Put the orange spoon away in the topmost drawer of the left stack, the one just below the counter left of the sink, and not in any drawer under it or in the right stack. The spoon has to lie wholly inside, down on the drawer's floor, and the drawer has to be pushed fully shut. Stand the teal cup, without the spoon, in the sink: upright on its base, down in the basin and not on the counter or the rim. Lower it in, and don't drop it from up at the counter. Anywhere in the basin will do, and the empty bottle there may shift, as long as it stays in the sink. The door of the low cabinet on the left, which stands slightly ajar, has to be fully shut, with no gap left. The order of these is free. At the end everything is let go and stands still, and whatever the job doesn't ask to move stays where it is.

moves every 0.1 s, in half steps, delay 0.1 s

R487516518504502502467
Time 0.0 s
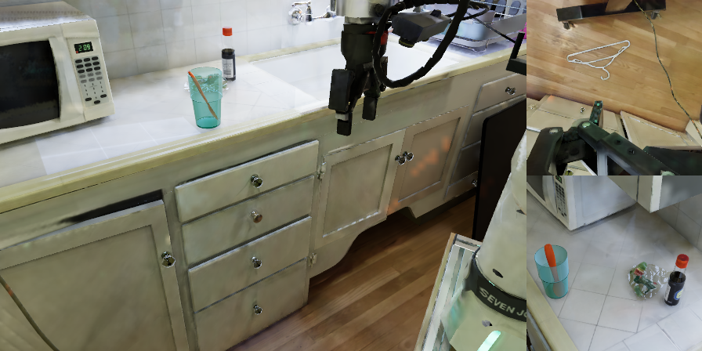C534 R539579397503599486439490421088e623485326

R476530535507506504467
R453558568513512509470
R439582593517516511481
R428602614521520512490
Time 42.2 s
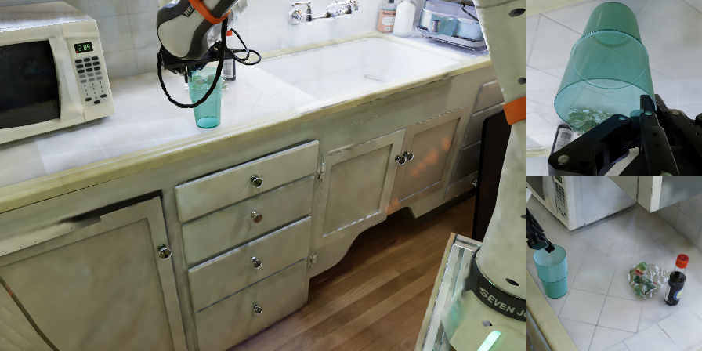C534 R454589487488586549405504470006e540497375

R557408528
R603428553
R638454572
R659482580
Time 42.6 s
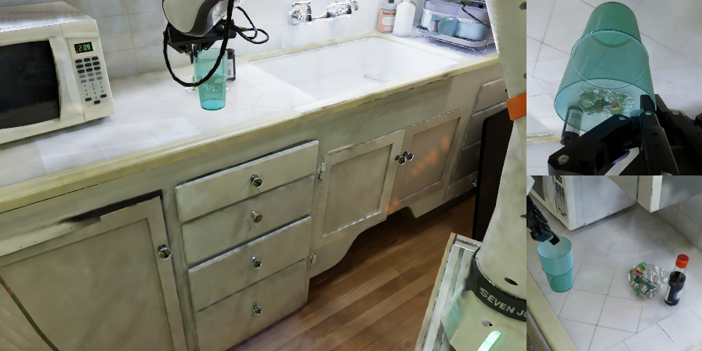C534 R460578494488585550405504471006e544494376

R665500581
R657504579
R650504576
R644502575
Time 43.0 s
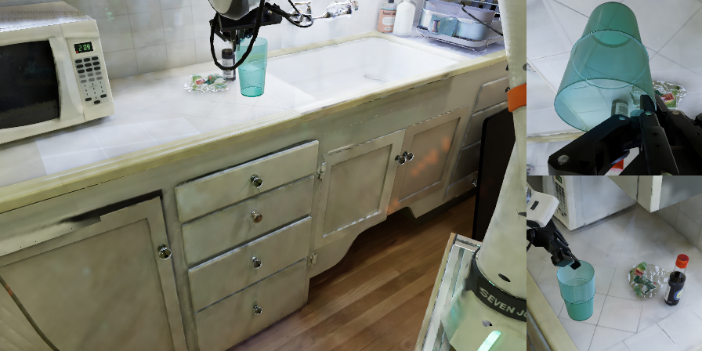C534 R485577510491586550404506472006e552492381

R642500574499498502495
R641498576
R639498579
R629498577
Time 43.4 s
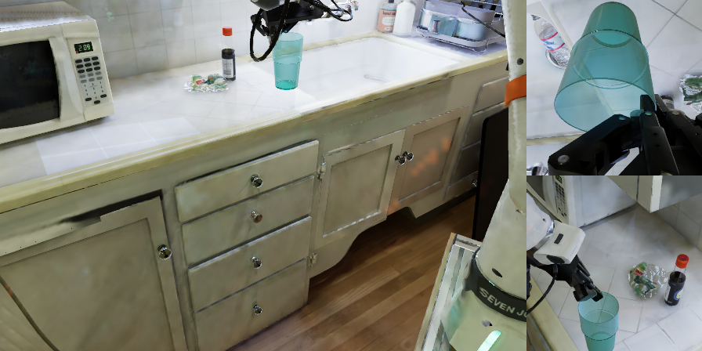C534 R509577524491587549404506473006e558492387

R620498579
R588498566
R562500555
R525504535
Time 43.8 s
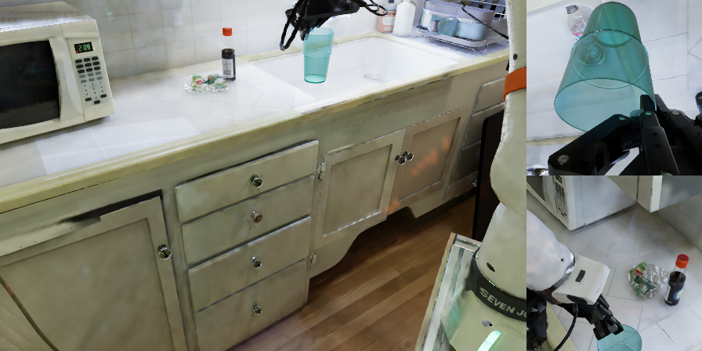C534 R528576533491587549404505473006e564492391

R501506521
R488506512
R486504506
R493504505
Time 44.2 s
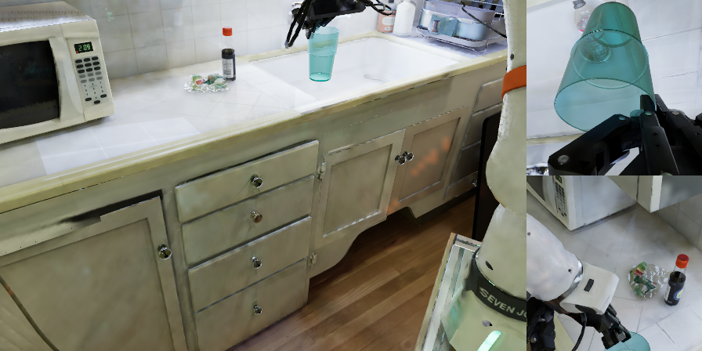C534 R532577537490586549404505472006e565493394

R500502504
R505500503
R504500500
R502500496
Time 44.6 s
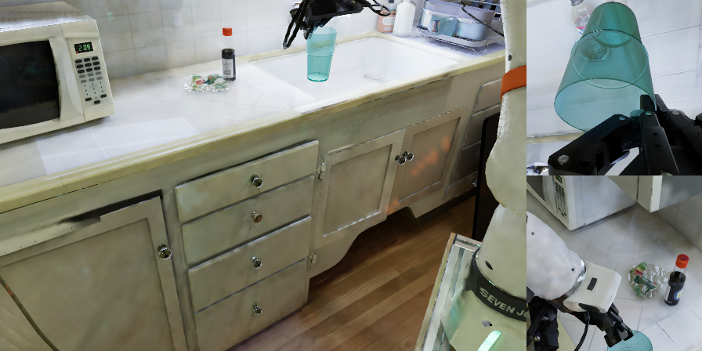C534 R531577538490586550404505471006e564494395

R500500496
R498500495
R500500496
hold
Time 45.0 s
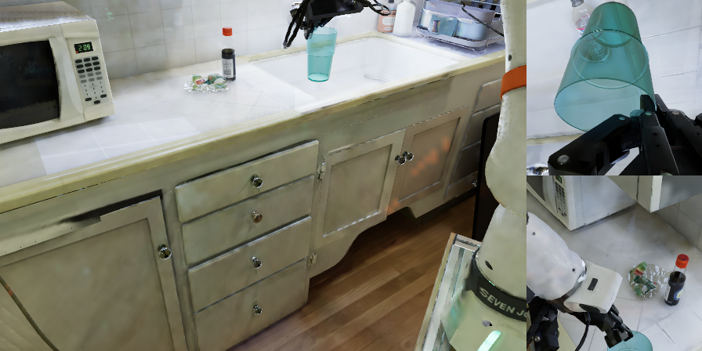C534 R531577538490587549404505471006e564495395

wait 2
R517500515
R534502535502498501495
R566506570505496503495
R593512601508494502495
R612520626508494502495
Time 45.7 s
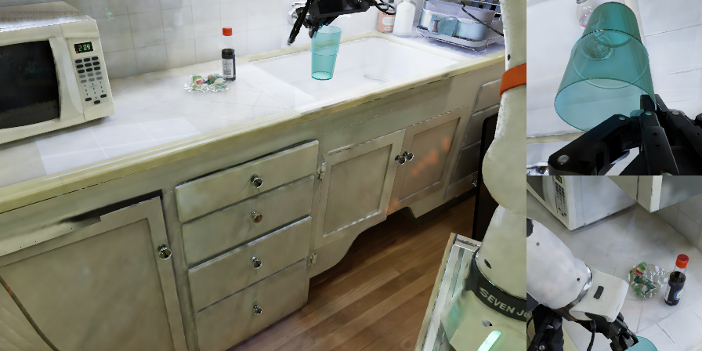C534 R536577542488586549405504470006e566496398

R620524641511492501495
R609542645511492501495
R599558644510492503495
R572590626508492502495
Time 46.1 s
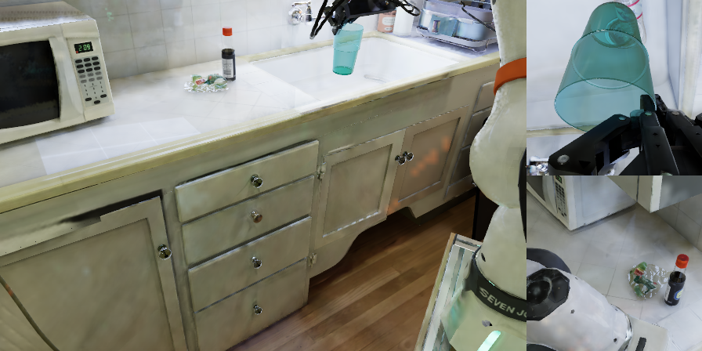C534 R556580559486584552406504467006e573505409

R550616611508494502495
R523636585506496501495
R501646565506496501495
R488644552507498499495
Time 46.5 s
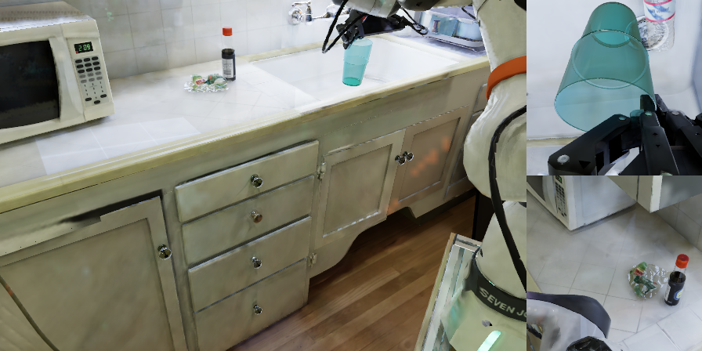C534 R566596571483584552406503465006e578521421

R485640544509498500495
R487634540510500498495
R490630538511500501495
R494604535512502499495
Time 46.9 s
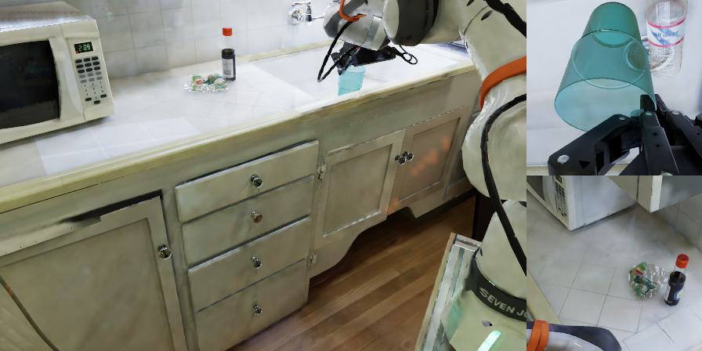C534 R564618574483584551407503464006e578537426

R493580532512502499495
R492552530510500498495
R488534525509500500495
R487526522509502500495
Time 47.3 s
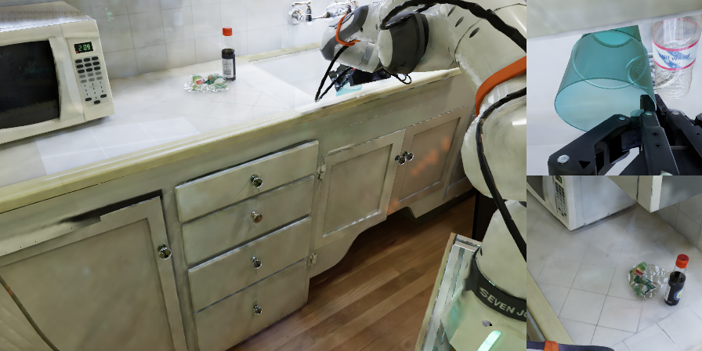C534 R564631576483584552407503464006e578549428

R487528518507502499495
R488522514507502499495
R492516512504502500495
R493510510
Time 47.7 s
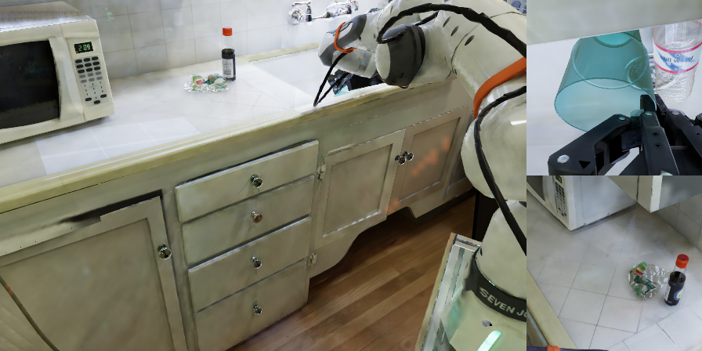C534 R562634577482583553407504463006e579554429

R494506508
R495504506
R495506506
R496506505
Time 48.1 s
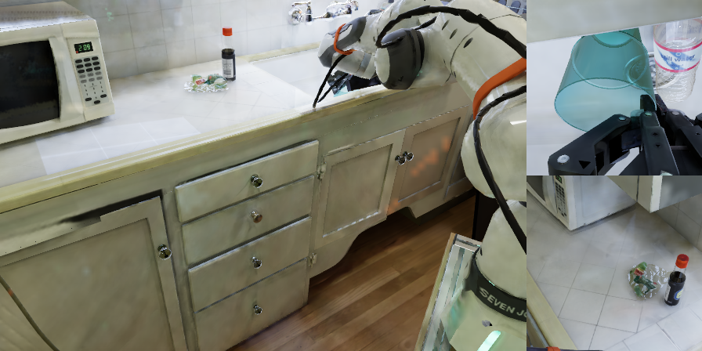C534 R562634578482582554407503463006e579556429

R498506504
R499504502
hold
hold
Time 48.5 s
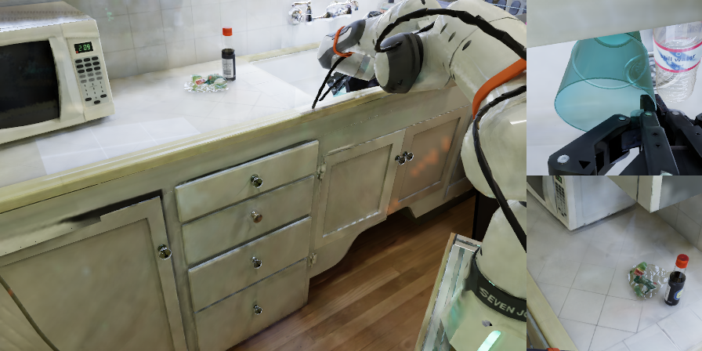C534 R562635578482582554407503464006e579557429

hold
hold
R500498500503500499535
R498498499503500499535
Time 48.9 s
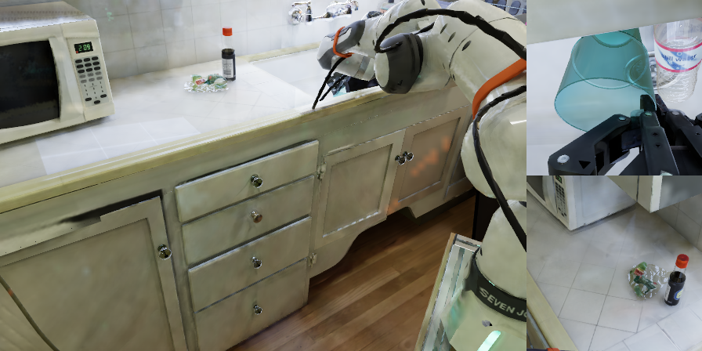C534 R562635578482582554407504464006e579558429

R499500497501500498532
R501504494498500499523
R501504494498500499513
R503502495
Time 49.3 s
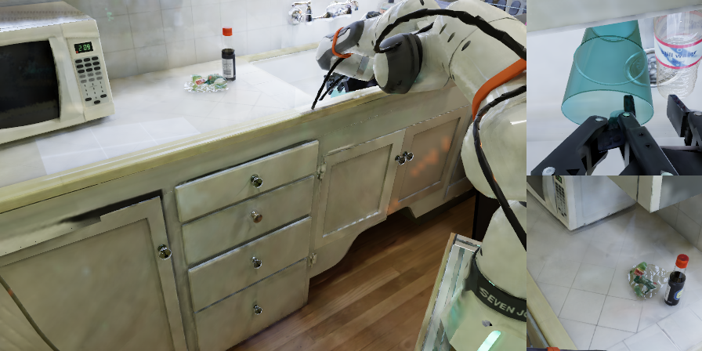C534 R561635579483581555407505464039e578557429

R505480489
R507460486
R507430472
R504408460494498499500
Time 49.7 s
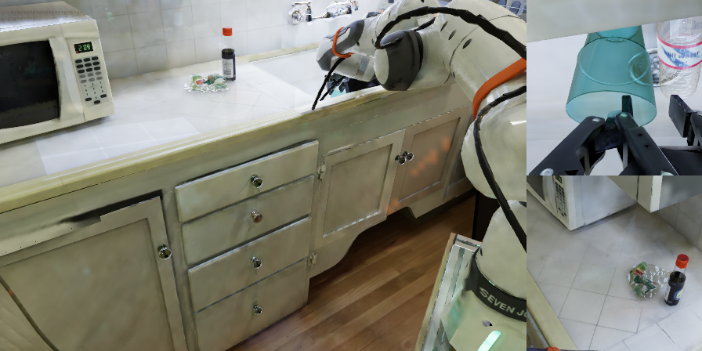C534 R562634578484581556406505465040e578556429

R497380429487500500500
R489362403480500499500
R486352379476500499500
R488348361470502498500
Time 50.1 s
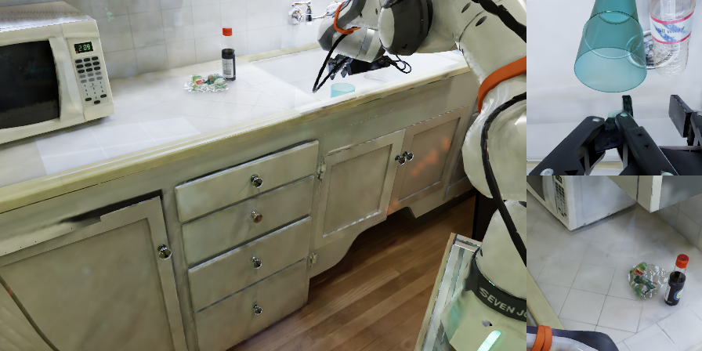C534 R561617575484582556406505465040e577536425

R495358355467504499500
R502366356470506498500
R504396377474506498500
R505424398479504498500
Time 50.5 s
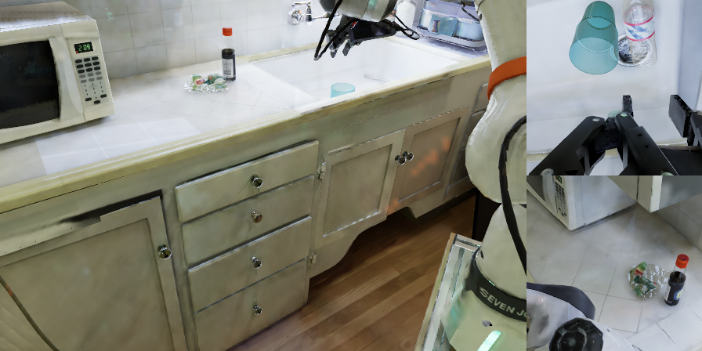C534 R559595560485587547406503466040e574513415

R505460427483502498500
R508486453487502500500
R508500470491502500500
R506504483494502499500
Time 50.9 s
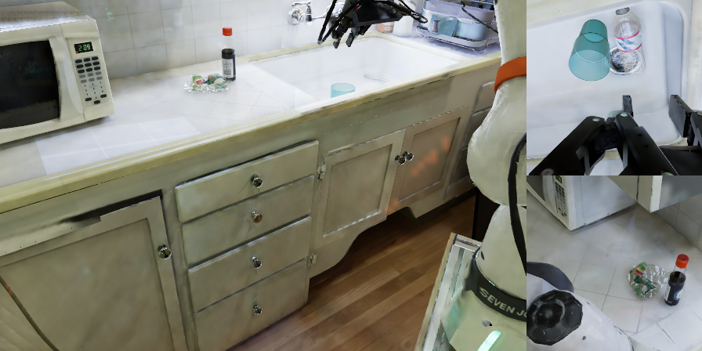C534 R559588551486589542406501467040e574504408

R504500487
R503494490
R502492492
R501492494
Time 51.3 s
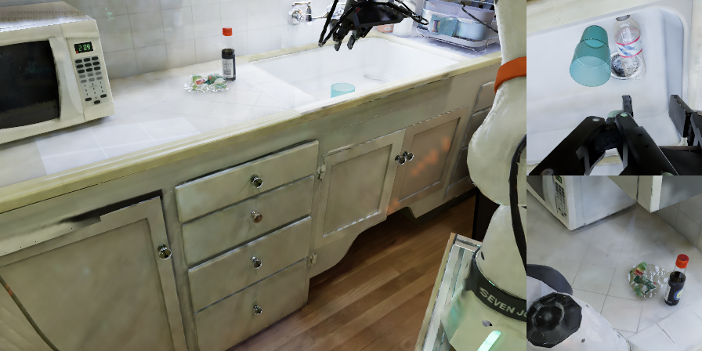C534 R559589550486590541406501467040e574503408

R500494496
R499498497
hold
hold
